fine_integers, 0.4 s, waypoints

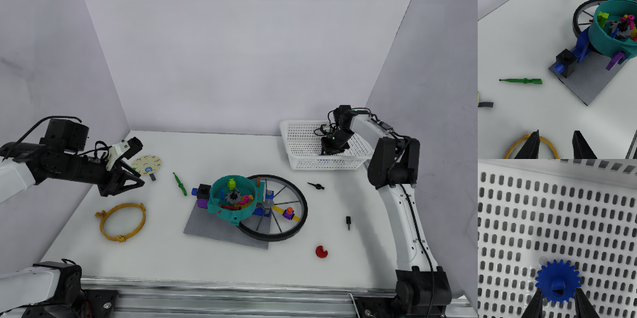R 594 -372 38, 35 7 -93, 21 -98 0, 30. L 248 282 211, 44 -60 -67, -81 -59 -1, 25. Camera -174 11 666, 75 0 -66, 2 -100 2
59433,-37182,3825,-30393,-3193,-5649,3008,24750,28193,21126,22988,-11790,10184,2477

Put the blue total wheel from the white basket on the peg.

59992,-36968,2744,-30380,-3198,-5743,2937,24735,28186,21109,22976,-11810,10184,2408
